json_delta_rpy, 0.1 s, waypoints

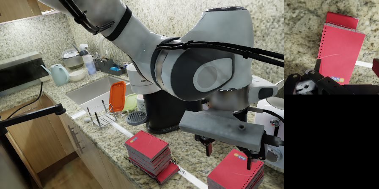R 618 -148 119, 2 0 -100, -24 97 -1, 87. Camera 302 -333 498, 48 76 -43, 77 -60 -20

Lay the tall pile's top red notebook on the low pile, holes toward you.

{"arm": {"position": {"x": 12.6, "y": -9.8, "z": -14.0}, "rotation": {"roll": 0.2, "pitch": 1.1, "yaw": -9.5}, "grip": 1.00}}
